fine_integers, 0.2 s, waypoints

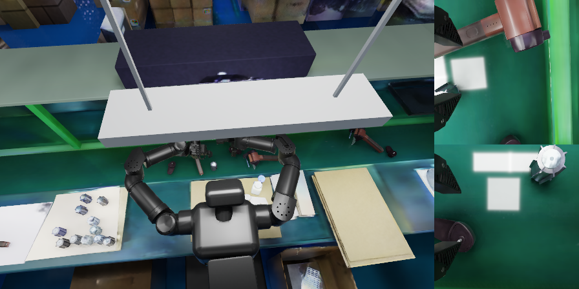R 535 -121 87, 7 4 -100, 100 2 7, 67. L 486 79 129, 24 -11 -97, -13 -99 8, 67. Camera -192 35 1347, 53 -4 -85, -9 -100 -1
53457,-12122,8671,21794,22227,1189,6720,48608,7944,12929,30151,-1771,3735,6699

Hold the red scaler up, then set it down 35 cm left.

51250,-9512,10089,18854,24428,1718,6788,50718,10930,13696,30649,1265,4817,6844
